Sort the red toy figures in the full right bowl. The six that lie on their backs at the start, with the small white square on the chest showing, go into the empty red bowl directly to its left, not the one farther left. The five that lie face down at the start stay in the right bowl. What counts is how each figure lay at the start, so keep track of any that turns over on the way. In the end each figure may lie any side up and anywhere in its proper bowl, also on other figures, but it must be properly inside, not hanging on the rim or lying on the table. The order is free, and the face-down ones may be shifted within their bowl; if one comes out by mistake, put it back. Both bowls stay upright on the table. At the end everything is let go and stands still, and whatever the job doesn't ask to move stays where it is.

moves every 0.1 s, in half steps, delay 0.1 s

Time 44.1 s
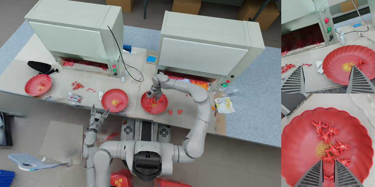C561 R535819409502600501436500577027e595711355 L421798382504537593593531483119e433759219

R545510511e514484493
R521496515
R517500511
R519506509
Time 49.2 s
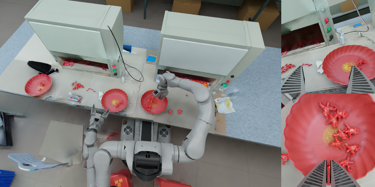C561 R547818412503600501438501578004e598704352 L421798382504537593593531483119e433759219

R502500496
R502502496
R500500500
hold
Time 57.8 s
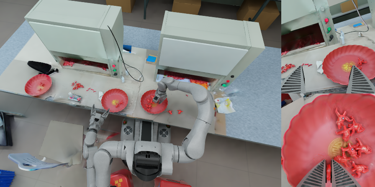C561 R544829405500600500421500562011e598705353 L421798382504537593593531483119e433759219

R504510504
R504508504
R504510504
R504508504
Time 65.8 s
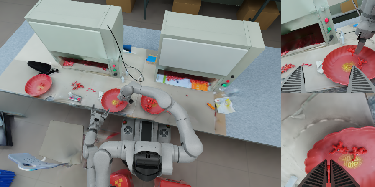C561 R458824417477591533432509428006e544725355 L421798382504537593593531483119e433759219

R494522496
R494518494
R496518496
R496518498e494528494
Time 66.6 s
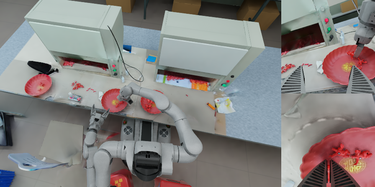C561 R456828417477591533432509427012e541731353 L421798382504537593593531483119e433759219

R498504494498500500513
R498504494
R495506492
R498504496
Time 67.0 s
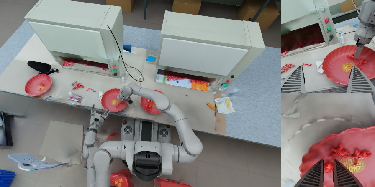C561 R456828417477592533432509428024e541731353 L421798382504537593593531483119e433759219

hold
hold
hold
R508482493
R515462487
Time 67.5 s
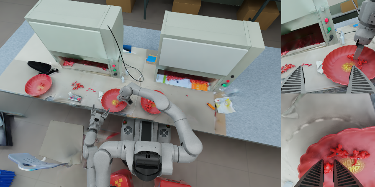C561 R456829416477592532432508427024e541731353 L421798382504537593593531483119e433759219

R527444490
R538438495502500498500
R550440501502500494500
R558446500501500490500e539474513
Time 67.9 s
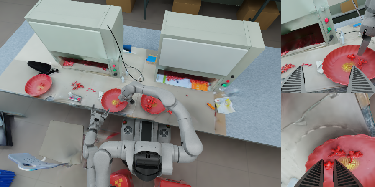C561 R461820413478592531432509427024e549725357 L421798382504537593593531483119e433759219

R567458506503500490500e539482511
R570474503501500490500
R575480507499500488500
R575480511499500488500
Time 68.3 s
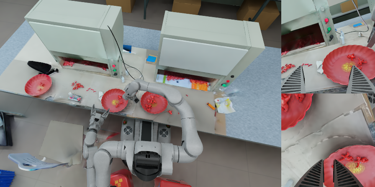C561 R475813413485594531434514427024e557721359 L421798382504537593593531483119e433759219

R577488513501500486500
R575492513501500486500
R573494513501500486500
R575496513501500486500
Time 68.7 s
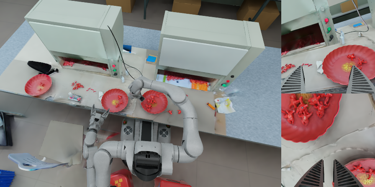C561 R488812414493595531435520426024e561718359 L421798382504537593593531483119e433759219

R575498511501500486500
R575500513499500486500
R575502513499500486500
R575504515501500486500
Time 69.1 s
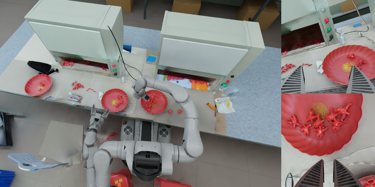C561 R502813416502595531438525426024e565716360 L421798382504537593593531483119e433759219

R573504513501500488500
R575504513501500488500e520476499
R575506513499500488500e520472499
R567500518501500488500
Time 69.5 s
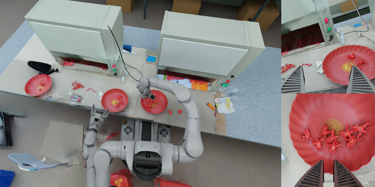C561 R519816418512595530441531425024e570714360 L421798382504537593593531483119e433759219

R569502515501500488500
R571506511501500490500
R544504505
R540504505500500496500e514476497
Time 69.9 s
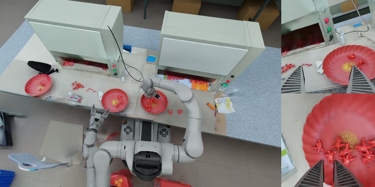C561 R529817419517594530443535426024e573712359 L421798382504537593593531483119e433759219

R543506507e514472495
R537498514502498496500
R523498509
R520502505
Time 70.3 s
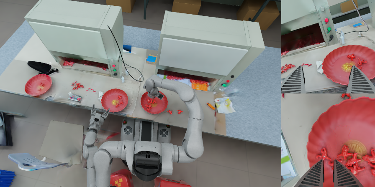C561 R537819420520593530444536425024e576709359 L421798382504537593593531483119e433759219

R520506505e508482497
R520508505e508480495
R511498511
R509500507
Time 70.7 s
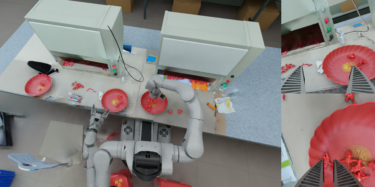C561 R541821421520593529444536425024e578708359 L421798382504537593593531483119e433759219

R510502505
R510502505
R510504503e502484498
R510506501e502482498
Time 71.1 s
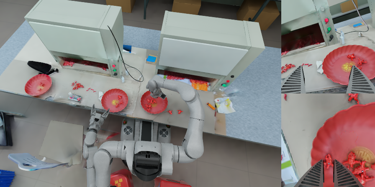C561 R543821421520593530444536425024e579708358 L421798382504537593593531483119e433759219

R500496504
R498494504
R498496502
R500496504
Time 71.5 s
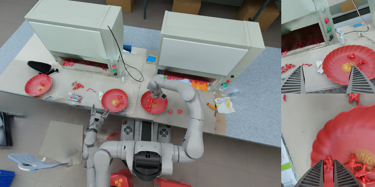C561 R544822421520593529444536425024e579706358 L421798382504537593593531483119e433759219

R500496504
R500496504
R500496502
hold
hold
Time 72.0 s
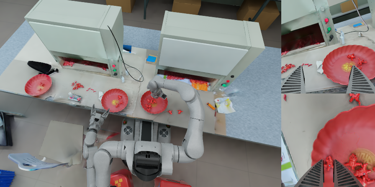C561 R544822422520593530445536425024e579706358 L421798382504537593593531483119e433759219

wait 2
R502504502
R502510502
R502512502
R502514500
R502514502
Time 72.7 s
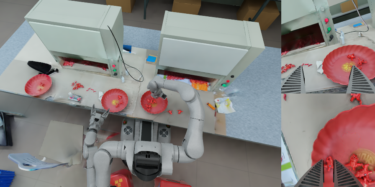C561 R544822422520593530445536425024e579706358 L421798382504537593593531483119e433759219

R502516502
R502516500e490500501
R502516498e490500501
R496508502
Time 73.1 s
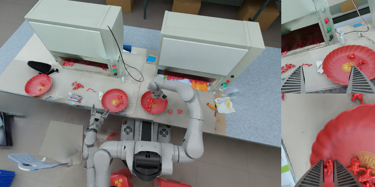C561 R545825422520593530444536425024e579707358 L421798382504537593593531483119e433759219

R498510502
R500512504
R500512500498502500495
R500510500498502500495
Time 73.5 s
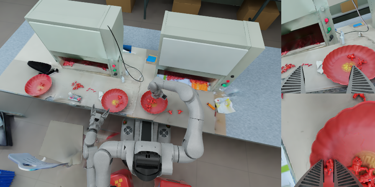C561 R545826423520593530444536425023e578708358 L421798382504537593593531483119e433759219

R500514498
R502516496
R502514498
R500500500
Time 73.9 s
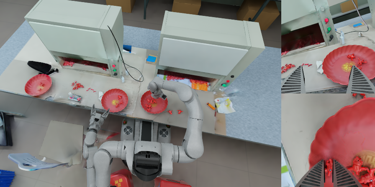C561 R545828423520593529444536426019e578709359 L421798382504537593593531483119e433759219

R500500500
hold
hold
hold
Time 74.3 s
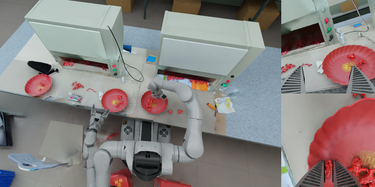C561 R545828424520593529444536426019e578709359 L421798382504537593593531483119e433759219

R498504500
R498508500
R500508500500500500495
R500506500500500500495
R500504500500500500495
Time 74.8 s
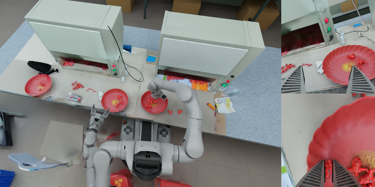C561 R545829424520593529444536425018e577709359 L421798382504537593593531483119e433759219

R502502500500500500495
R502502500500500500495
R500504500500500500508
hold
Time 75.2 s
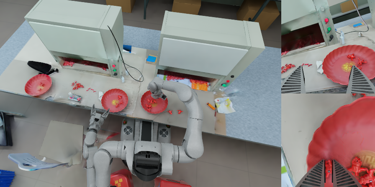C561 R545829424520593529444536425017e577709359 L421798382504537593593531483119e433759219

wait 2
R502498500
R504496500
R504488498
R506478498
R506460500
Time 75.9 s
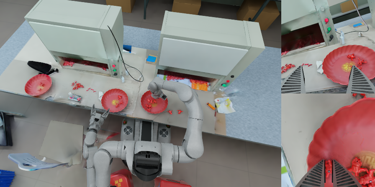C561 R546827423521593529444536425017e578708358 L421798382504537593593531483119e433759219

R502448500
R498446498
R498448498
R498466498
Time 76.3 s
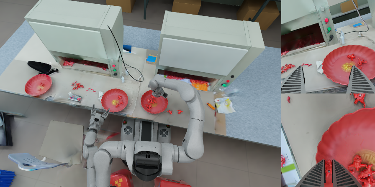C561 R547819424521593530444536426017e579704358 L421798382504537593593531483119e433759219

R498484500
R496496496
R496496498
R496496498
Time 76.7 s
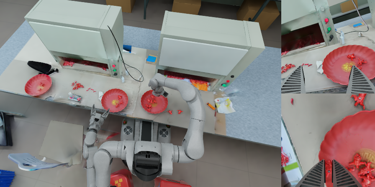C561 R547817424521593530444536426017e579701357 L421798382504537593593531483119e433759219

R496496498
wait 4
R476492494500500504500
R451484489500500506500
R437484490502500506500
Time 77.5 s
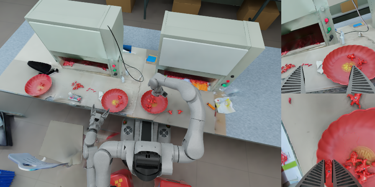C561 R542815422518594529443534425017e578701357 L421798382504537593593531483119e433759219

R433488492503500508500
R431490493503500510500
R429490493503500510500
R429490493503502510500
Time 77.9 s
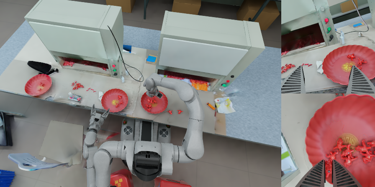C561 R530813419513595529440531426017e574700357 L421798382504537593593531483119e433759219

R429492493503502510500
R431492493503500512500
R431494491503500512500
R431496487503500512500
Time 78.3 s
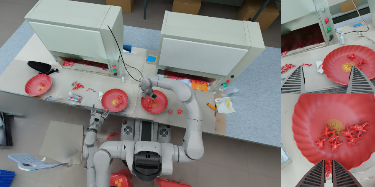C561 R516811417506595530437527427017e570699358 L421798382504537593593531483119e433759219

R429496487501500512500
R431498485501502512500
R431500487501502512500
R429502485501500512500
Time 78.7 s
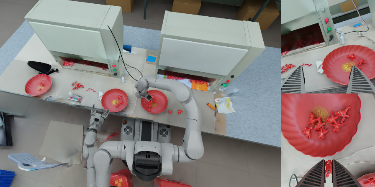C561 R502810414497595531434522428017e567700358 L421798382504537593593531483119e433759219

R429502483501500514500e490524505
R431502485501502514500e490528505
R435508482499502512500
R433508482501502512500
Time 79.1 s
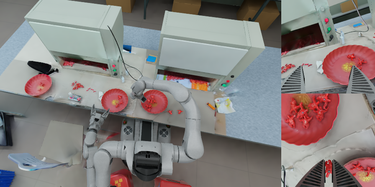C561 R487809411488594531432516428017e565703358 L421798382504537593593531483119e433759219

R429506485501502512500
R429510483499502512500
R429512485499502510500
R429514485501500510500
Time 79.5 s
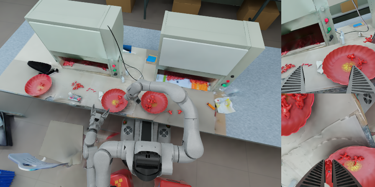C561 R473809409481593532430510429017e560706358 L421798382504537593593531483119e433759219

R429516485501500510500e472544500
R431520489501500510500e468552500
R435530490499502508500
R435536492500502506500
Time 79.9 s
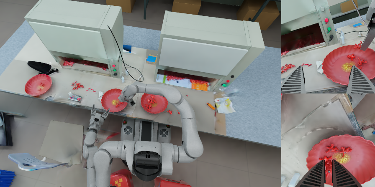C561 R460812406474591532430505429017e554713358 L421798382504537593593531483119e433759219

R433538494500500504500
R444544496
R460548499e453562481
R470542500e461560481
